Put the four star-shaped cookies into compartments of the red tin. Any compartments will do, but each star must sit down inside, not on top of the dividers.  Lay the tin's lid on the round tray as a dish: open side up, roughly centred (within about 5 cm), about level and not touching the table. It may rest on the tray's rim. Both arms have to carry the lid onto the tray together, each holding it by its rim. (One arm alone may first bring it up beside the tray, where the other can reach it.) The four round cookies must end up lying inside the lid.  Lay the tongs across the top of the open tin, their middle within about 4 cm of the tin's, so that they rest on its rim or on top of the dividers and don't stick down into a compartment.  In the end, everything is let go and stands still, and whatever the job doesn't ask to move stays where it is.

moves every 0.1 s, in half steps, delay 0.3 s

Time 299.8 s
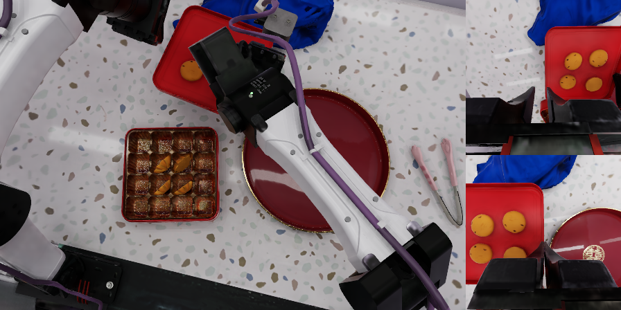C578 R513654320526571566593501463002 L467640336519588544592500462024

R501500490 L509536498
R498498493 L509536498
L508530500
L506526500
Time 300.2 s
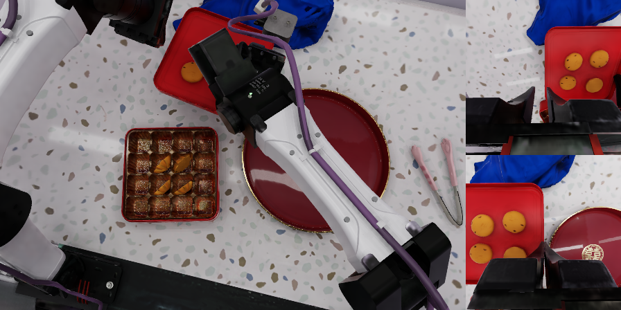C578 R514655319527571565593499463002 L468642336518588544593500462024

L504518499
L504520499
L503520497
L503520497
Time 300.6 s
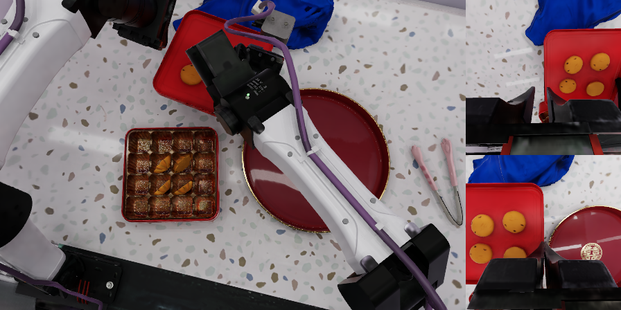C578 R513654319527571565593499463002 L469644336518588544593500462024

L501514496
L500506500
hold
hold
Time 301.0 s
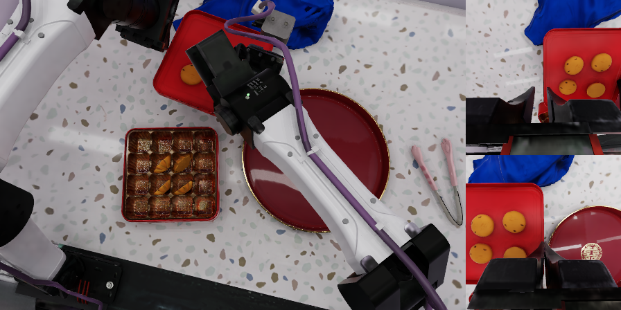C578 R513654319527571565593498463002 L469646336517589543593500463024

hold
L502502494
L506506487501498498500
L506516487
L505518491
hold
L503492505507500496500
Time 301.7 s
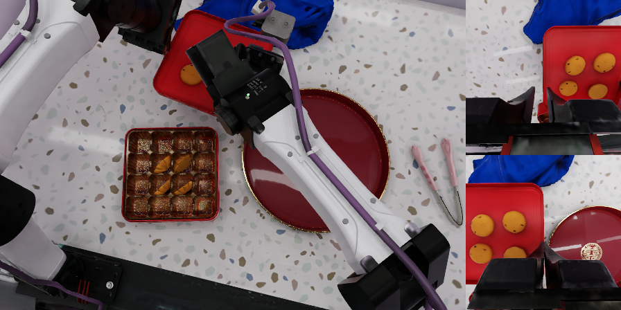C578 R513654319527571565593499463002 L470650334516590541593500463024

L503490505507500496500
L501494502507500498500
L499492502
L499492502505500497500
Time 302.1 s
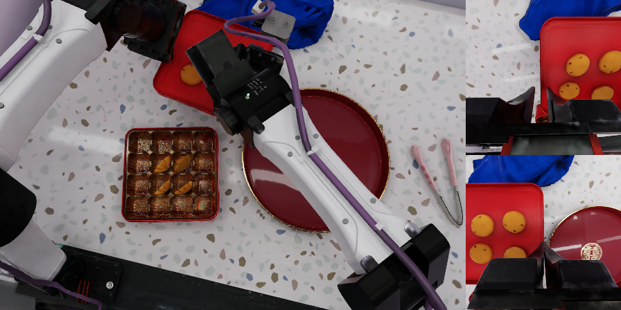C578 R513654319527571565593499463002 L470653334516590541593500463024

L501494502505500497500
L500494500
L500492500
L500488500
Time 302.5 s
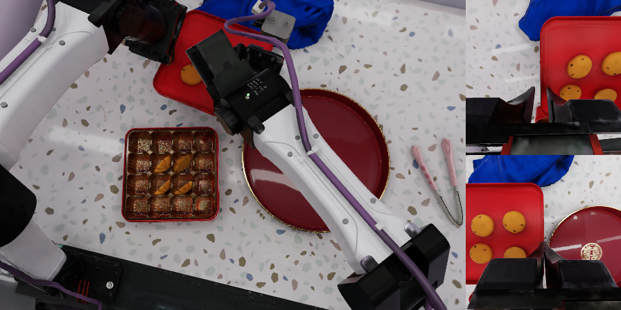C578 R513654319527571565593499463002 L470655334516590541593500464024

L500488500
L500486500
L500486500
L500484500
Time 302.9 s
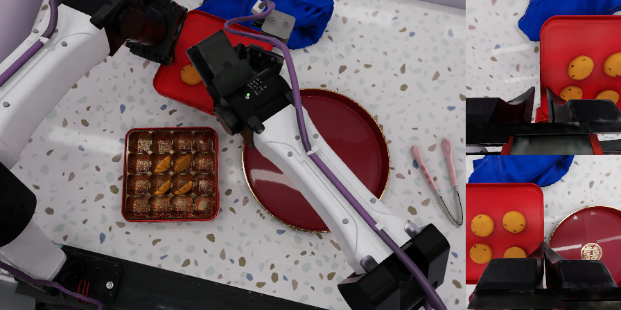C578 R513654319527571565593498463002 L470656334516590541593500464024

L500484500
L500486500
L500486500
L500486500
L500486500
L500488500
L501490498
L501496498
L498502499
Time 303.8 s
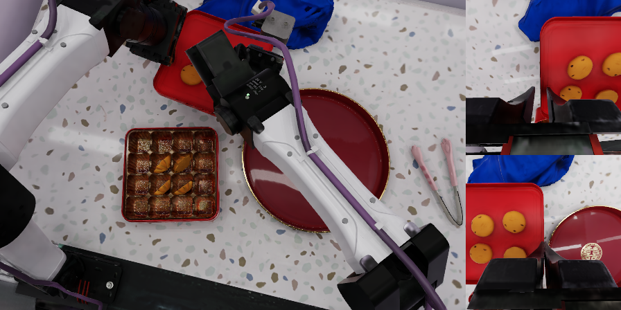C578 R513654319527571565593498463002 L470655334517589542593500464024

L500504500
L500504500
hold
hold
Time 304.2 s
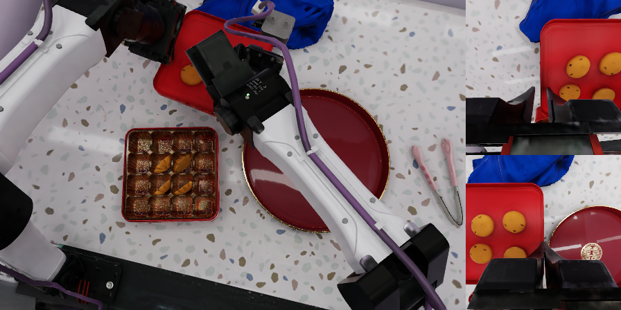C578 R513654319527571565593498463002 L470654334517589543593500464024

L500504500500500500475
L500504500500500500475
L500504500500500500486
hold
R513498491 L514500489
R527496481 L525496478498500499500
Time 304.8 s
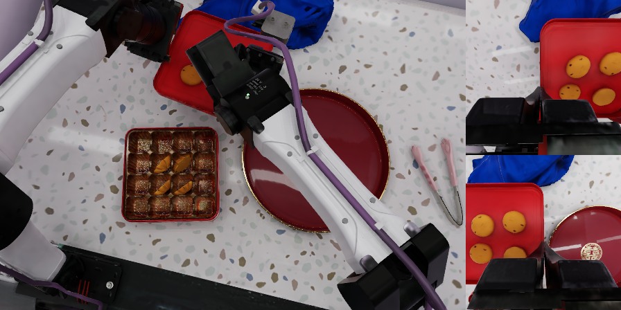C578 R513654319527571565593498463002 L470654334517589543593500464002

R547496462498500501498 L547494462
R564486446 L566486449496500499499
R575482439 L575482437
R575482439497496503498 L576480433496498501499
R557486450498494506498 L557480444
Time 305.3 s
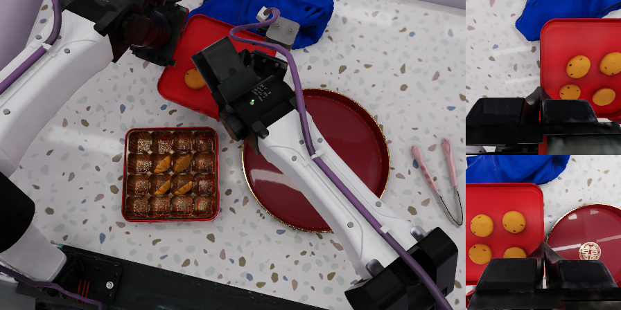C578 R518656315529572564592497461002 L475655331517589542593500462002

R554490452498494506498 L554482445497494503499
R554492452500494506498 L554482445497494503499
R549494454502494507498 L550482450497494503499
R556492452502494507498 L557482448
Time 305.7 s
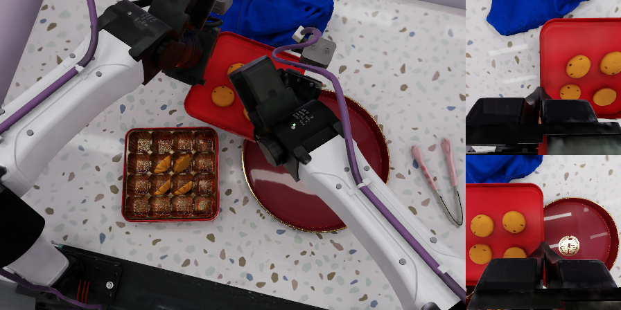C578 R530654306530573561592495461002 L487655322518590540592499461002

R561494451500494506498 L560484447
R553500455500494506498 L554490452495496503499
R559502451498496506498 L560494447495496503499
R562506448497496503498 L562502446493496504499
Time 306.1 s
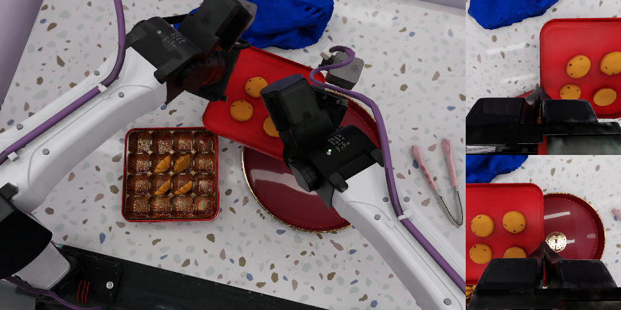C578 R539653298528573562592497462002 L496653314518590541592499462002

R557512450497496503498 L558510446490496505499
R562516448495496503498 L563514444490496505499
R562520446497496503498 L562516441491496508499
R554522452497494503498 L553518447491496508499
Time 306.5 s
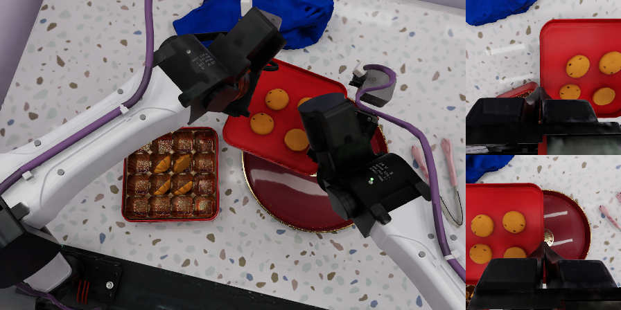C578 R549651291528574562592498461002 L506651307519589541592498462002

R552538453497494503498 L551536449492496506499
R546554459497494503498 L545554453492496506499
R535560467499494504498 L537558461494496507499
R529576473 L530576469494496507499
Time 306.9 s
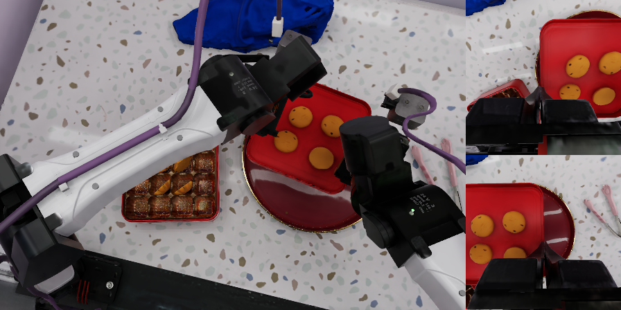C578 R559652284528575561592498461002 L516652300519590540592498461002

R518582482 L519584479494496505499
R512582489 L513586485496496505499
R508574494 L509580490497496503499
R504566499 L507570496
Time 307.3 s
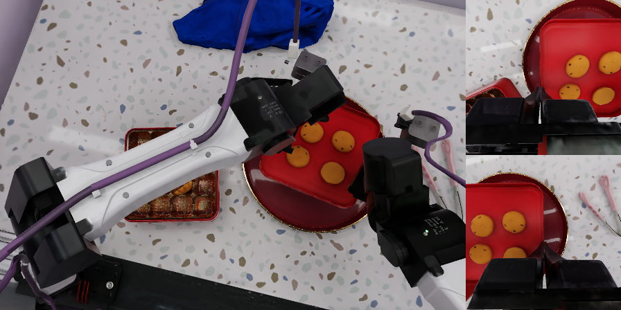C578 R564661279526575561592499462002 L521660295517591539593499462002

R500560500 L502564499
R501554498 L502556499
R501544498 L502548499
R501540496 L502544499
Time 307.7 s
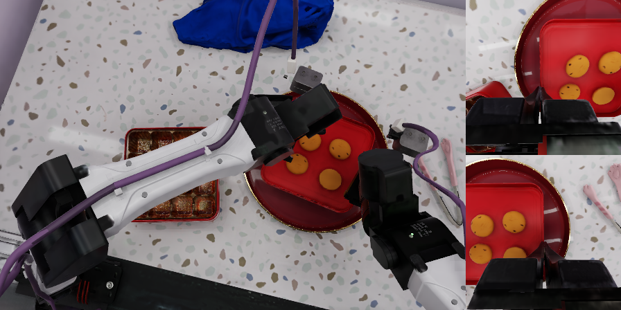C578 R565669278526575561593499462002 L521669294517591539593499463002

R501538496 L503542497
R502540494 L503544497494500505499
R502538494 L504542495494500505499
R500536492 L504540495494500505499
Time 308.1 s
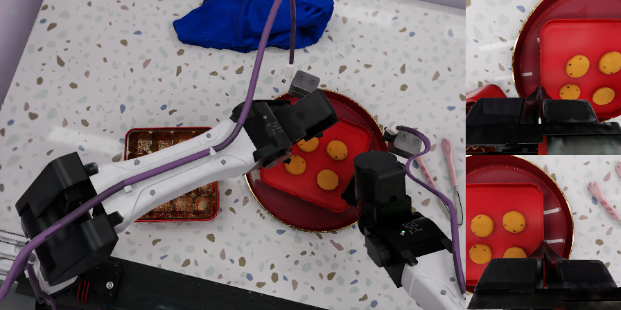C578 R565673279526575561593499463002 L521672294516590540593499463002

R500534494 L502538494
R500530492 L502534494
R500526492 L502530494
R500522492 L502528494
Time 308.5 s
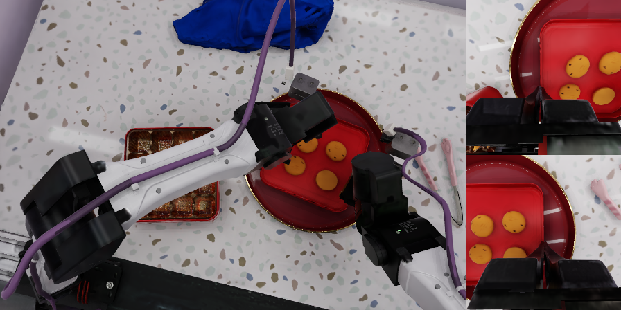C578 R565675279526575561593499462002 L521674294516590540593500463002

R500522492 L502526494
R500522492 L502526494
R498522491 L502526494
R498520491 L500524494
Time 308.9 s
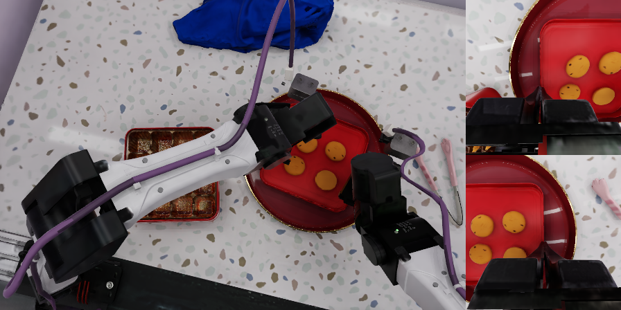C578 R565676279526575561593499462002 L521675294516590540593500463002

R498512493 L500516494
R498508493 L499510496
R498506493 L499510496
R498506493 L497508495
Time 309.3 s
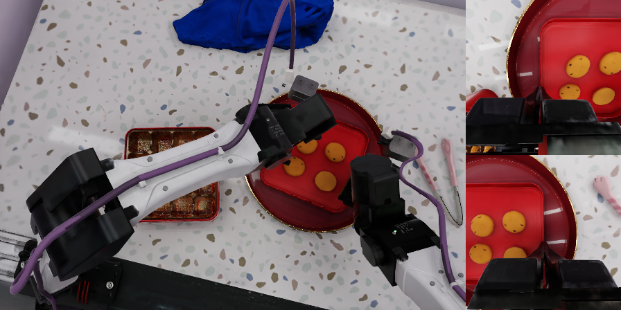C578 R565678279526574562593499462002 L522677294516591539593500463002

R498506493 L497506497
R496504493 L497506497
R498504493 L497504497
R498504493 L497506497
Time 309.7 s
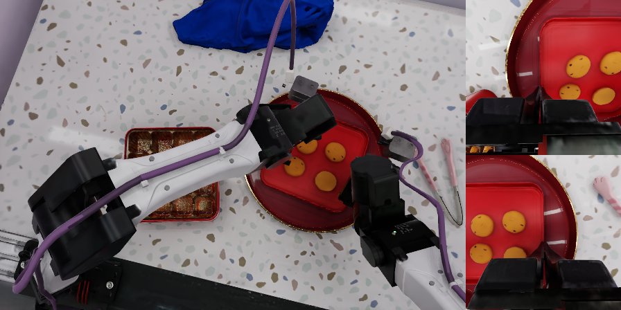C578 R565678279526574562593499463002 L522678294515591538593500463002

R498504493 L497504497
R498504493 L497504497
R500504494 L497504497
R500504494 L497504497
R500504494 L497504497
R500504494 L497504497
R500504494 L497504497
R500504494 L497504497
R499502496 L497504497
R499502496 L497504497
R499502496 L497504497
L496504499
L496502499
L496502499
hold
R500500500501500498524 L496502501500498500517
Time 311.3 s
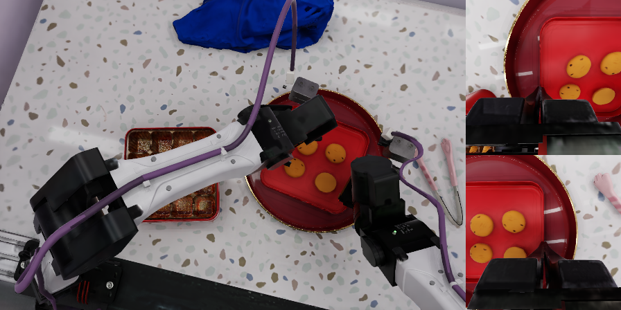C578 R565678278525575561593499463002 L522678294515591538593500463002

R500500500501500498524 L496502499500498500517
R502476501501500498521 L496480499500500500514
R505452506 L497448503
R505430506 L499420504
R504410516507502498500 L500400506
R502402521511502497500 L506390508506502493500
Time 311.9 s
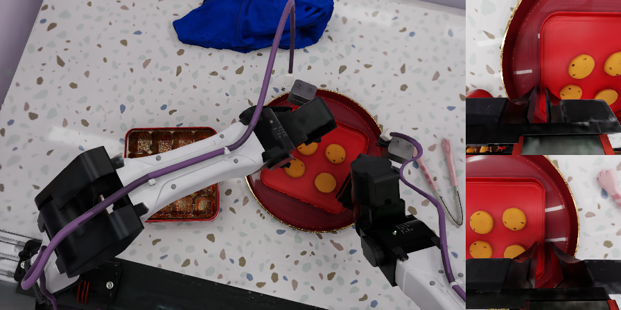C578 R565679276524578558593499464025 L521680293513592536593501464017

R504410516509504497500 L502390507506502493500
R534426512506500495500 L489380509508502494500
R561434512503498497500 L476372511508502494500
R562446515506496495500 L474382511509502492500
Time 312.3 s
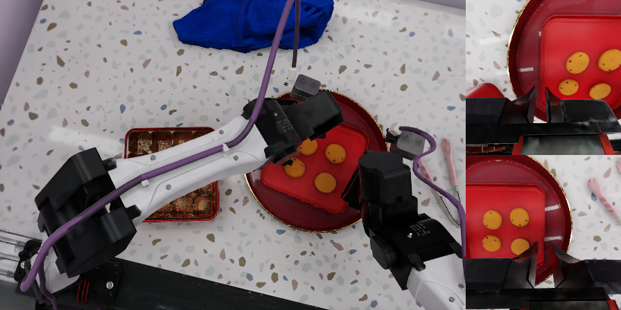C578 R564668277523577559593500464025 L522672293512593535593502464017

R572454517504486495500 L455388518509500490500
R571460521504474495500 L434398526511498491500
R580460524501466496500 L414406535511498491500
R590458527504464495500 L402420533512498495500
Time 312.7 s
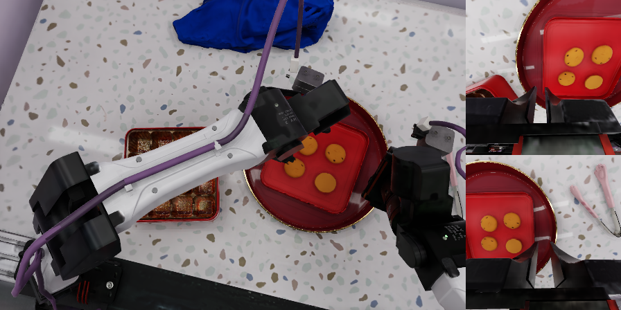C578 R573664276523579557593499463025 L520664292511593534593502464017

R585458530504458495500 L403432531512498495500
R583466529502456494500 L405440530512498495500
R584480527500456494500 L407444531512500493522
R584488525498454493500 L410444536515500492522
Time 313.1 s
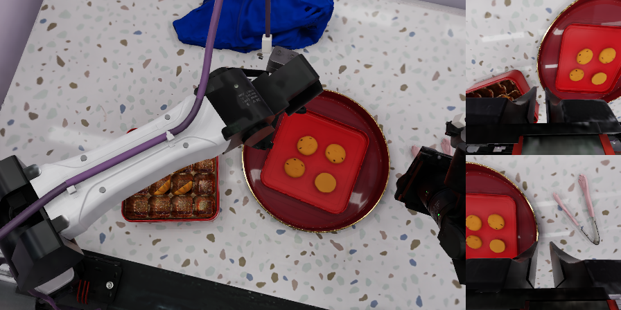C578 R587661275516582556596501472025 L507656297510593536595501470017

R585490523498454493500 L414444537516500490516
R584500525498454493500 L416446537517500491500
R582512525500454494500 L416450537517500491500
R579522522500456494500 L416452537517500493500
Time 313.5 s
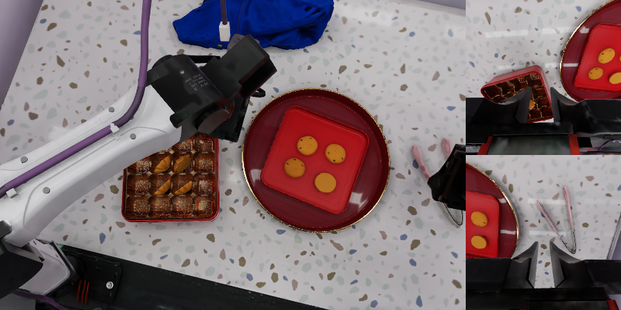C578 R601662276506585553599502486025 L492653300508593536597502474039

R559532520502464494500 L414454537517500493500
R542534521504472493500 L414456537519502493500
R527534523509480492500 L414458535519502493500
R521518527511486491500 L414458535518502495500
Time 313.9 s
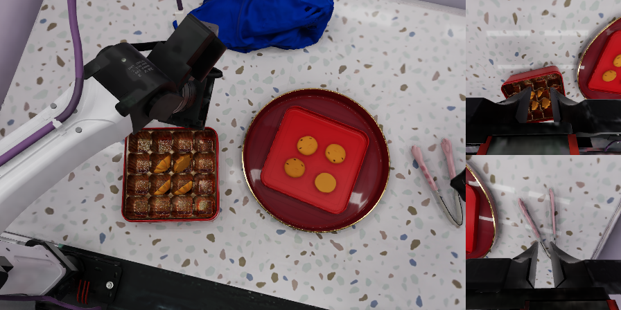C578 R612667276496587549600504501025 L478651304507592538598501479039

R519508527511490491500 L416458537518502495500
R516502522509494492500 L416460535518502495500
R515500519508494494500 L412462534518502495500
R516502517508496494500 L413462532520504496500
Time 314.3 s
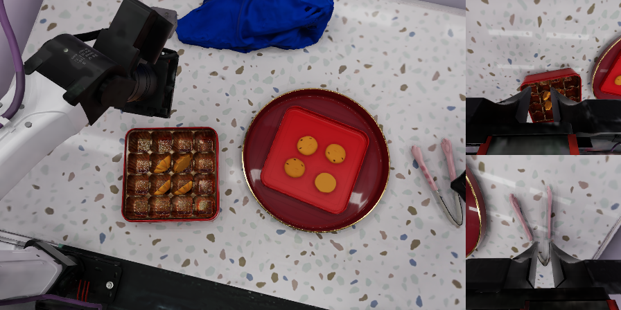C578 R614672277493587549600504508025 L464649308506592540599500484039

R516502517508496494500 L415462533520504498500
R514500515506498493500 L415464533520506498500
R510498509506498495500 L421464533519506499500
R505498506 L428466531519506499500
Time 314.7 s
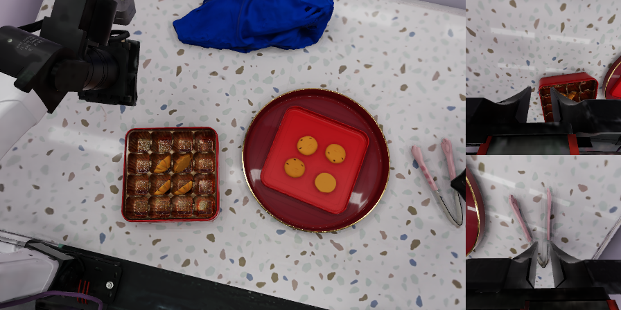C578 R614672278493586550599502510025 L450648312504591541599500489039

L442466526519508499500
L465466521519510499500
R497502497 L471466519519510499500
R497502497 L474466517518510501500
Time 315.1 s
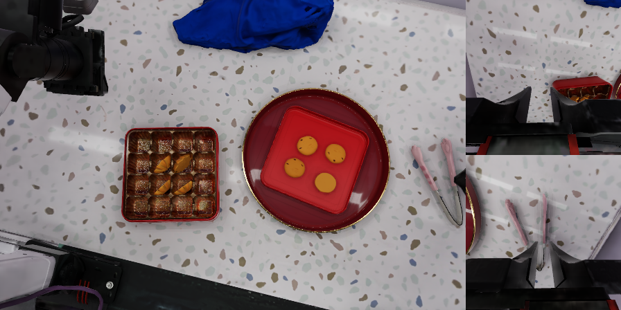C578 R616672279494585552599500511025 L438648315504591542600499492039

R497502497 L471466519518508501500
L471466519518508501500
L475466520518508501500
L477466520518508501500
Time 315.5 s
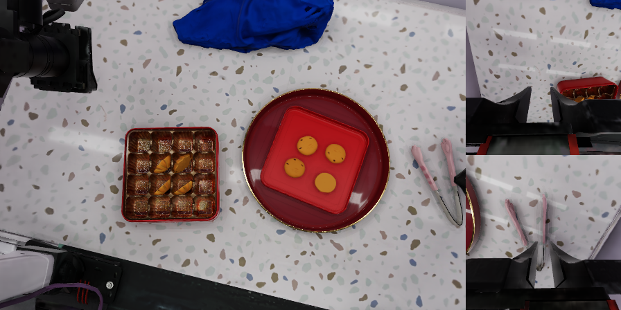C578 R616672279494585552599500511025 L434648316505591542600499491039

L477466520518508501500
L477464522518508501500
L481464521518508501500
L487464521518506501500
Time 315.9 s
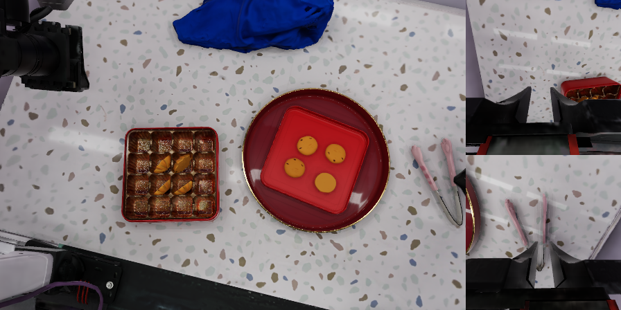C578 R616672279494585552599500511025 L431648317505591542600498491039

L494464521518506501500
L496464520518506501500
L494464519518506501500
L494464519518506501500
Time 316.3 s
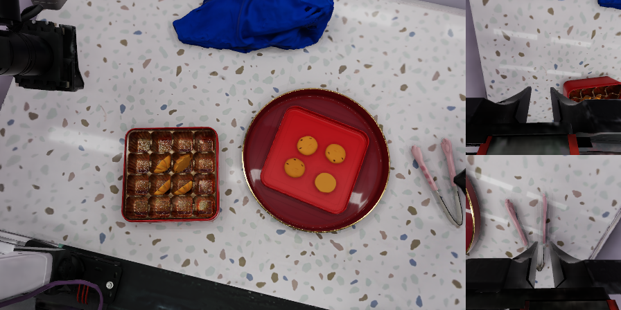C578 R616672279494585552599500511025 L429648317506590542600498491039

L494466519516506503500
L495468515514504502500
L499474510510502501500
L498486506506500500500
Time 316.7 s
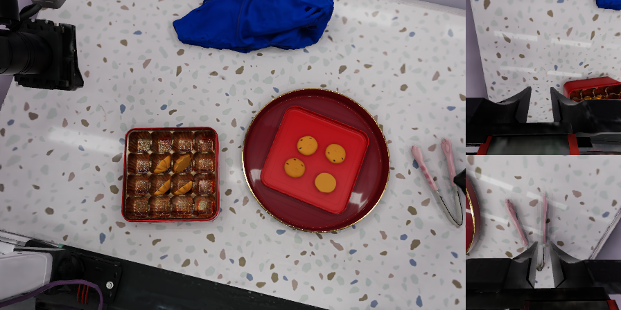C578 R616672279494585552599500511025 L429647318506589545599499489039

L499496502
hold
L501504498
L501504498
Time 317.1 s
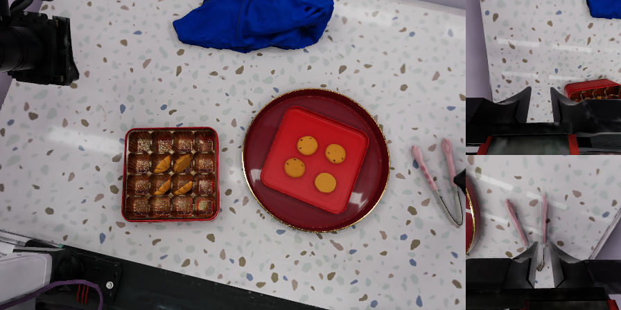C578 R616672279494585552599500511025 L428643319506587549599500488039

L501504498
L501504498
L501504498
L501504498
L501504498
L501504498
L501504498
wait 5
R501516496498502499500
R503534497498504499500
R503544497
R509544505
R513540512
R515536513
R515528513
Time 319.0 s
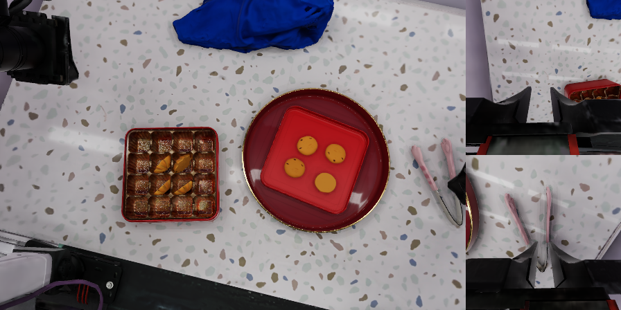C578 R614676277493586550599502511025 L428643319506587549599500488039

R515522513
R513516512
R512514510
R510512507501502498494
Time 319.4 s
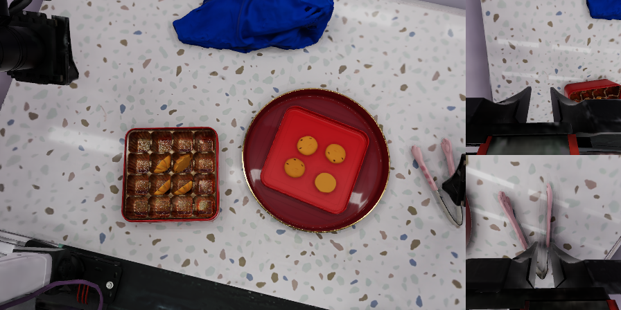C578 R614680277493586551599502510025 L428643319506587549599500488039

R510512507501502498494
R508512507
R508510507
R509508505
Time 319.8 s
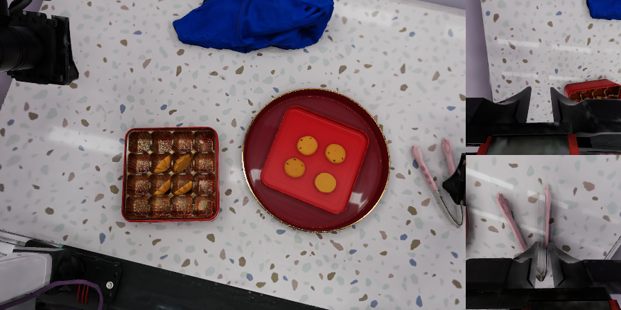C578 R615680278494586551599501510020 L428643319506587549599500488039

R508506502
R504506501500502500480
R502506499498502499480
R501506496498502501489
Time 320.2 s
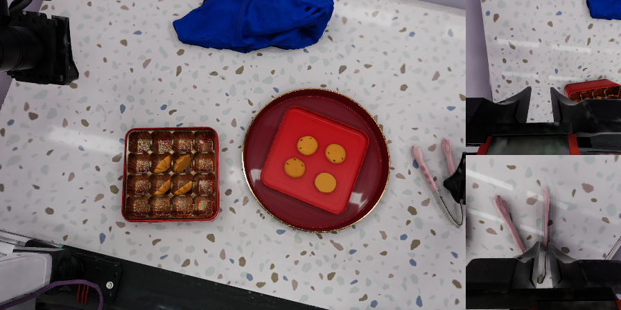C578 R615681279494585552599500510019 L428643319506587549599500488039

R500506494498500501495
R500506494498500501495
R500506494498500501495
R499484496
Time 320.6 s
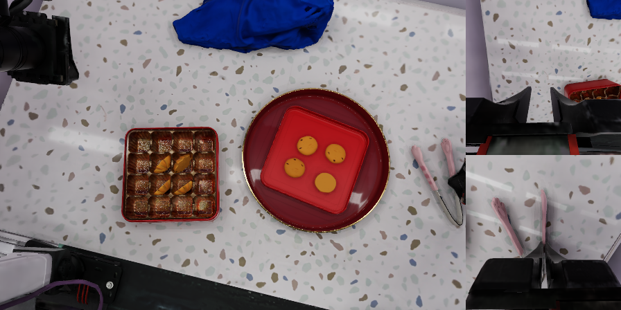C578 R616681279495585553600500510005 L428643319506587549599500488039

R497462495
R485428495
R472396496
R449388503
R428390510506500495495
R416410510506498495495
R410432506
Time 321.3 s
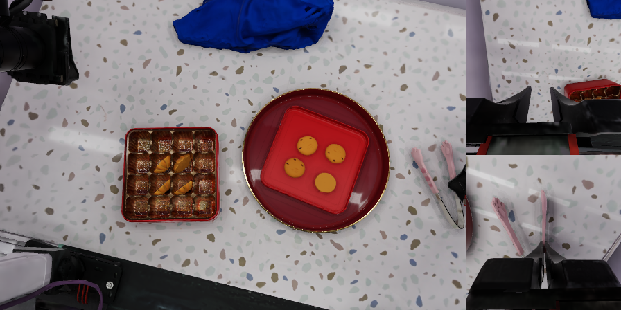C578 R613675278494587550600502508005 L428643319506587549599500488039

R414446501
R415454499502506499495
R412460494502504499495
R412464494504502499495
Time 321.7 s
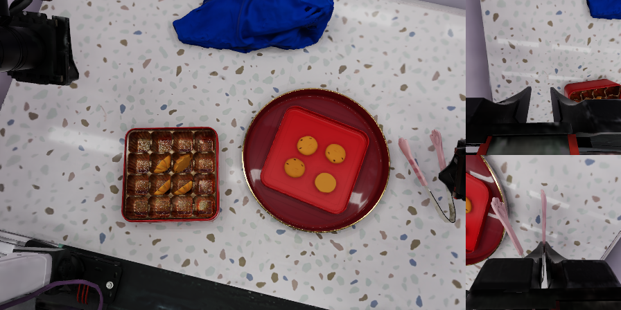C578 R600666281493586551599501512005 L428643319506587549599500488039

R414464495504498499495
R413466497504496499495
R413466499504494499495
R415468499506494500495
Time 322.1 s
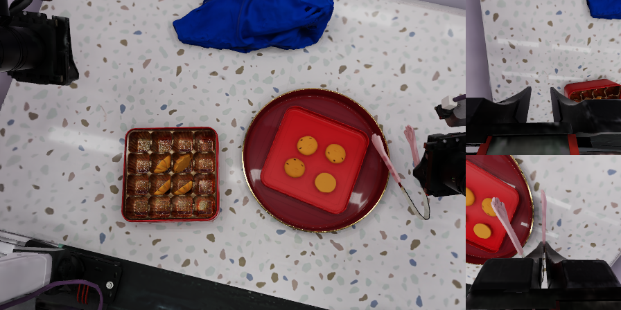C578 R585664281492586550599501514005 L428643319506587549599500488039

R413466499506494500495
R415464499508494500495
R416464502508492500495
R415462504510492501495
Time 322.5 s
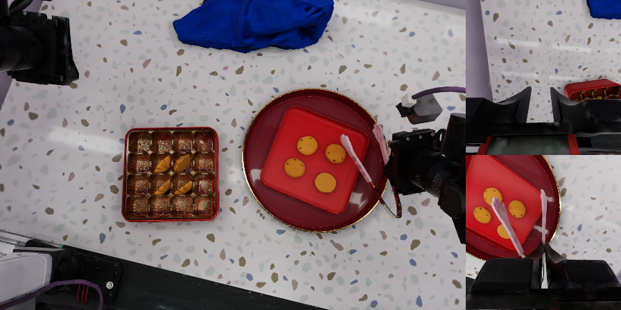C578 R571663282488587549598502521005 L428643319506587549599500488039

R414460508511492499495
R414458514511492499495
R413456520513492500495
R413458524512494502495
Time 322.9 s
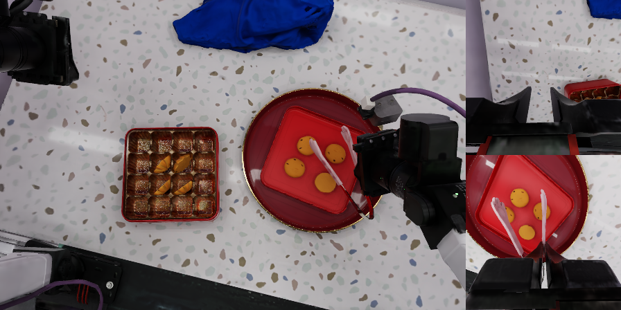C578 R557663280485587547596502528005 L428643319506587549599500488039

R415464520510494501495
R410464521512492502495
R410462523512492502495
R410460523513492504495
